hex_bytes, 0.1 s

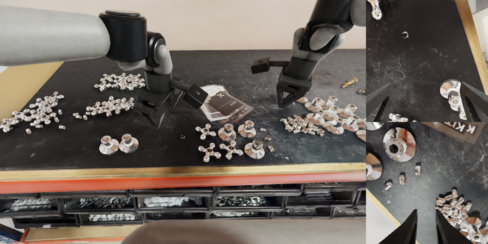R 283 323 397, 1 100 0, 46 0 89, 21. L -51 325 344, 1 100 0, -43 0 -90, 77. Base. Camera 439, 0 71 70, 100 0 0

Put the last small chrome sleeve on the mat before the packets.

done
